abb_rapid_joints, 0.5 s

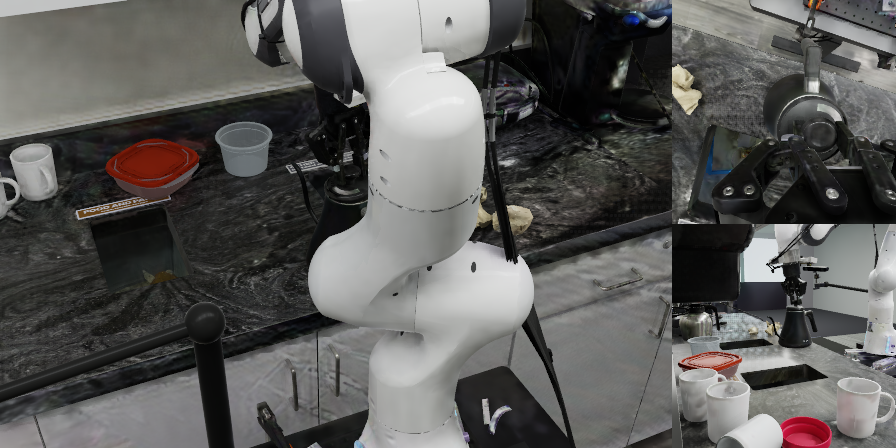R joints -32 -16 22 -138 1 113 -30, 396 -84 192, -19 -6 -98, -30 95 0, 38. Camera -609 353 864, 76 -31 -58, -38 -92 0
MoveAbsJ [-31.6,-16.2,21.6,-137.9,0.5,113.1,-29.8], vmax, fine, tool0;
g_MoveTo 38.3;

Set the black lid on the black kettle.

MoveAbsJ [-31.0,-16.5,21.2,-138.3,0.2,113.2,-29.9], vmax, fine, tool0;
g_MoveTo 0.0;
